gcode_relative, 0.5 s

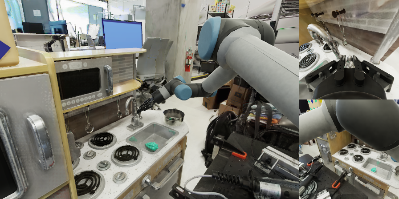R 836 -234 156, 50 65 -57, 71 -68 -15, 25. Camera 223 390 562, 61 -71 -36, -75 -66 3

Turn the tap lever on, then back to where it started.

G91 G1 X15.3 Y2.0 Z-10.8 A5.6 B8.0 C-6.3 S25.1
